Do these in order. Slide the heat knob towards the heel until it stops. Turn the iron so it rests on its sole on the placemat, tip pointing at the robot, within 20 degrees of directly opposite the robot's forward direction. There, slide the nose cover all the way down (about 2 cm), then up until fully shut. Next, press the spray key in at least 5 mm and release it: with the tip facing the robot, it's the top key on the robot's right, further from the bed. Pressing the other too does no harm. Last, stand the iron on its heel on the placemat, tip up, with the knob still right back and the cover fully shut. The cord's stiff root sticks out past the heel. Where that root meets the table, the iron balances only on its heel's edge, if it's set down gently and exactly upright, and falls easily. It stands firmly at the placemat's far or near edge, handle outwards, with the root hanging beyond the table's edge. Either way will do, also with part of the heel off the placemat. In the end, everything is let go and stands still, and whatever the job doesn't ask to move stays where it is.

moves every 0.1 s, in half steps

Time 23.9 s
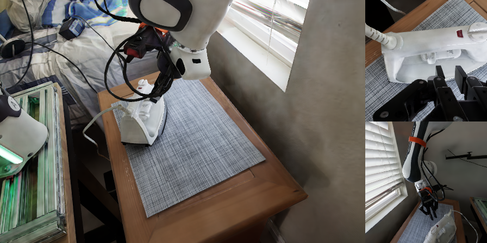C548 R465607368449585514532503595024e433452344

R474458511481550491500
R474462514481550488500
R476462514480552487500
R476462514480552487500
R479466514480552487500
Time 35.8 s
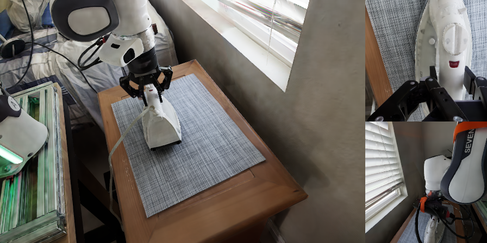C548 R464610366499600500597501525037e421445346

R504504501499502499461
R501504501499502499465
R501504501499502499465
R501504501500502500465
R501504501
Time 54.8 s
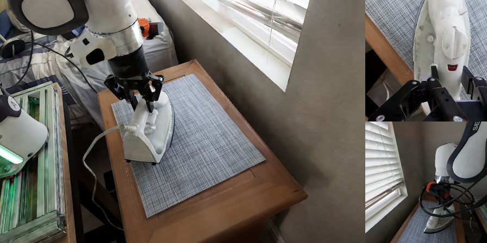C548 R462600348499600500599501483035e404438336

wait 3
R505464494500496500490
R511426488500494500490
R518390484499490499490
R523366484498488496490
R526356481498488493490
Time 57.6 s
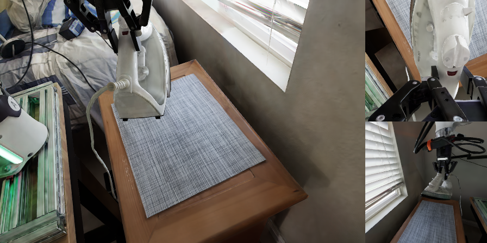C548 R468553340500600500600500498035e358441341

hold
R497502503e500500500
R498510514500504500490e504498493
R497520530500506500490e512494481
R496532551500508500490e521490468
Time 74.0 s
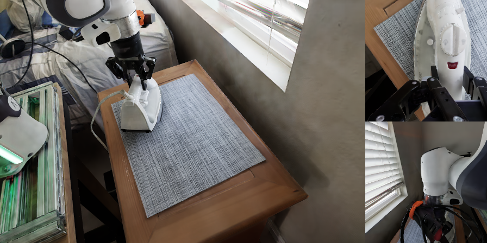C548 R452605377493600500599507487036e413442343

R466380389486526509490e258450491
R483390380487520505490
R503404385490514499490
R511426403494510497490
R515428405496510499490
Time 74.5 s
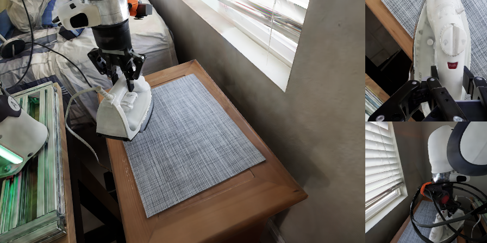C548 R450591359487599495596511476036e387436340

R516426403497510500490
R519416403499508499490
R519408403499506499490
R516402412500504494490
R517396420498504493490
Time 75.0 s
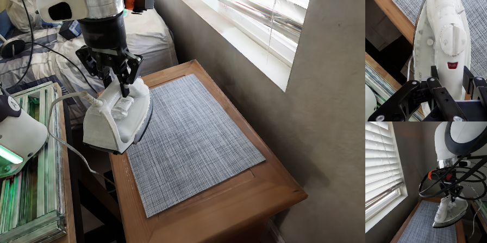C548 R453580343486599495595512471036e373437339

R516392430500502492490
R516390433501502490490
R515388434501500490490
R515386434502500489490
R511412453503500491490
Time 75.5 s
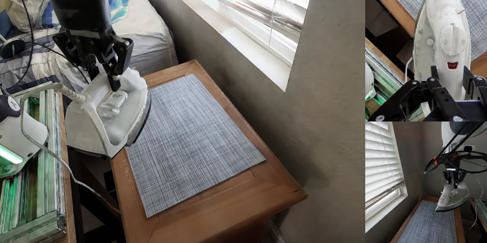C548 R455565331490599496595508470036e358441340

R508436474501500493490
R504458490
R503468497
R503472497
R503474497
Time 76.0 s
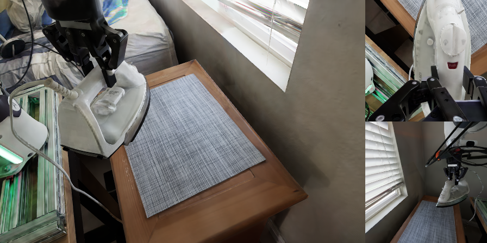C548 R455561329492600497595507470036e354443341

R506474497
R506480497
R504488501
R502496504
R500502506
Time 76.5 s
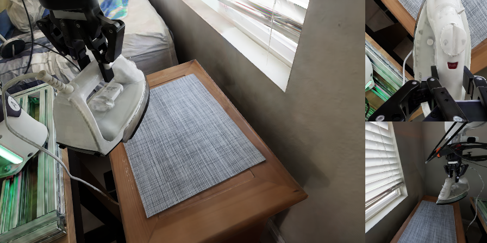C548 R456558328493600495595506470036e351444342

R500504506
R502504504
R500504503
hold
hold
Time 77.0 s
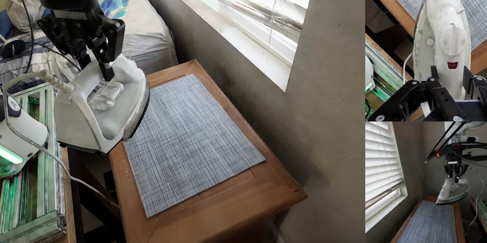C548 R456558329493600496595506470036e351444342

hold
hold
hold
hold
hold
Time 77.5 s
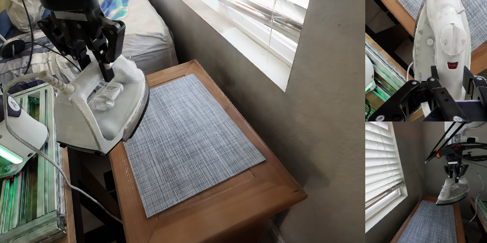C548 R455558329492600496595506470036e352444342

hold
hold
hold
hold
hold
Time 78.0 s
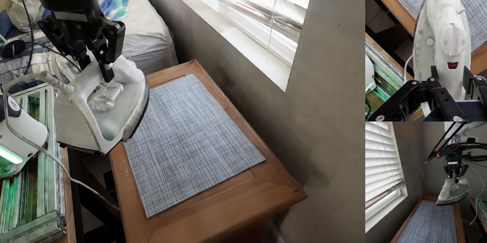C548 R455558329492600496595507470036e352444342

hold
hold
hold
hold
hold
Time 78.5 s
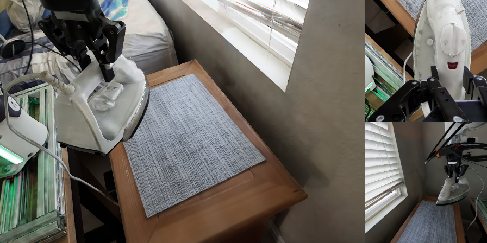C548 R455558329492600496595506470036e352444342

hold
hold
hold
hold
hold
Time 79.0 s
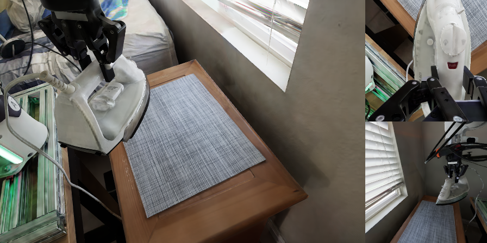C548 R456558329492600496595506470036e352444342

hold
hold
hold
hold
hold
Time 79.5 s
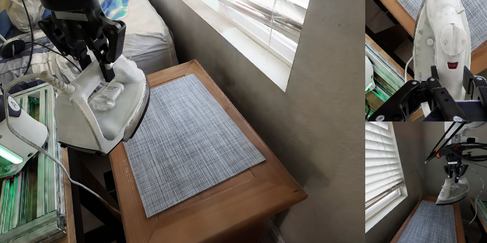C548 R456558329492600496595506470036e352444342

hold
hold
hold
hold
hold
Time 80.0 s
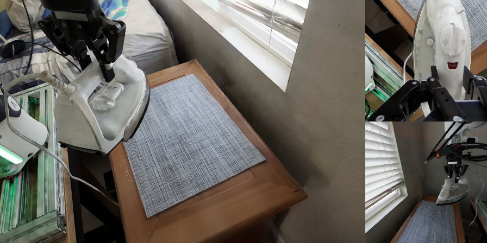C548 R456558329492600496595506470036e352444342

hold
hold
hold
hold
hold
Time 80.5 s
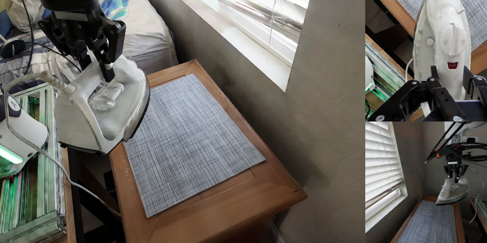C548 R456558329492600496595506470036e352443342

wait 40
R513502504501484499490
R524504509503468500490
R533506514504456498490
R539506517504450498490
R543504518503446500490
